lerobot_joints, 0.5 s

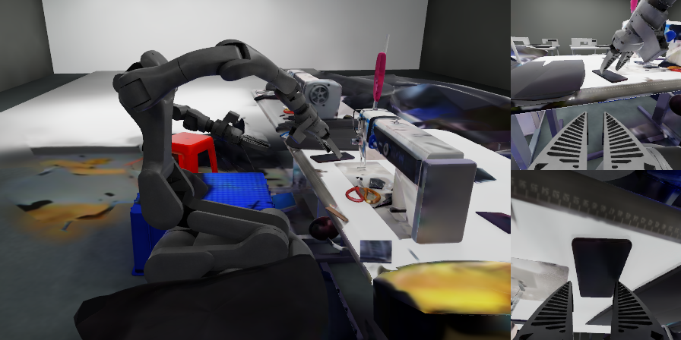R joints 30 2 -125 -75 -27 19 33, 652 190 27, 57 29 -77, -47 89 -1, 72. L joints 167 35 -24 -163 -36 9 24, 367 265 15, 94 -4 -34, -5 -100 -1, 25. Camera 518 -1419 529, -11 93 -34, 99 11 0
{"right_j1.pos": 30.3, "right_j2.pos": 2.3, "right_j3.pos": -124.6, "right_j4.pos": -74.9, "right_j5.pos": -26.6, "right_j6.pos": 19.1, "right_j7.pos": 33.1, "right_grip.pos": 60, "left_j1.pos": 166.9, "left_j2.pos": 34.9, "left_j3.pos": -24.5, "left_j4.pos": -162.7, "left_j5.pos": -36.4, "left_j6.pos": 9.1, "left_j7.pos": 23.9, "left_grip.pos": 21}

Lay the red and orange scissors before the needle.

{"right_j1.pos": 34.3, "right_j2.pos": -13.6, "right_j3.pos": -124.5, "right_j4.pos": -94.4, "right_j5.pos": -23.2, "right_j6.pos": 7.8, "right_j7.pos": 45.8, "right_grip.pos": 23, "left_j1.pos": 162.7, "left_j2.pos": 22.7, "left_j3.pos": -21.3, "left_j4.pos": -157.9, "left_j5.pos": -63.7, "left_j6.pos": -0.9, "left_j7.pos": 6.2, "left_grip.pos": 12}
